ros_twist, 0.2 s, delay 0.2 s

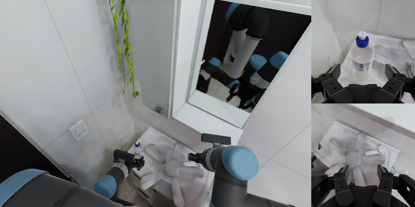R 307 -230 337, 44 -8 -89, -41 -90 -12, 54. L 505 13 152, 63 -48 -61, -61 -80 0, 85. Camera 91 36 958, 66 -23 -72, -33 -94 0

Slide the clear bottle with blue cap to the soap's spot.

right_twist: {linear: {x: 0.000, y: 0.000, z: 0.000}, angular: {x: 0.00, y: 0.00, z: 0.00}}
right_gripper: {position: 0.054}
left_twist: {linear: {x: -0.040, y: 0.030, z: 0.024}, angular: {x: 0.00, y: 0.00, z: 0.00}}
left_gripper: {position: 0.085}
